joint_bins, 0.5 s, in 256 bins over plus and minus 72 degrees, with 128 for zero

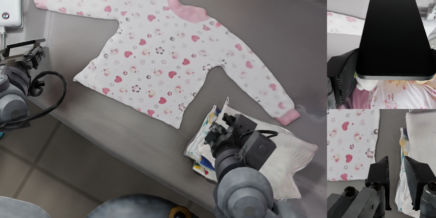R joints -28 59 -36 128 109 -10 82, 367 37 155, 47 31 -83, 1 -94 -35, 17. L joints 1 17 73 -128 70 10 47, 318 549 149, 54 45 -71, -64 77 0, 70. Camera 152 65 1149, 19 10 -98, 47 -88 0

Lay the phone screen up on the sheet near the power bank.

134 126 123 128 130 133 126 47 129 108 168 144 175 181 131 140
